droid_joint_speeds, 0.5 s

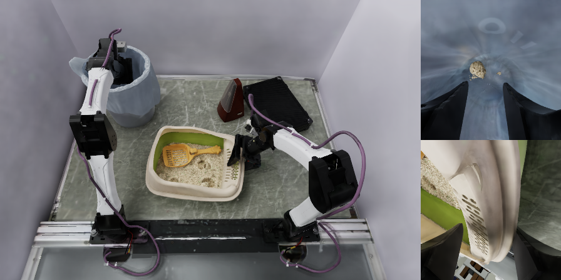R joints 20 89 56 -42 -29 30, 229 -116 86, 4 53 -85, -8 -84 -53, 60. L joints 3 133 134 -50 0 1, 579 343 169, 66 5 -75, 6 -100 -1, 48. Camera -177 8 946, 52 -3 -86, -1 -100 2

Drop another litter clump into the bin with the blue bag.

[0.00, 0.00, 0.00, 0.00, 0.00, 0.00, 0.77, -0.01, -0.30, 0.10, -0.27, 0.02, 0.01, 0.45]
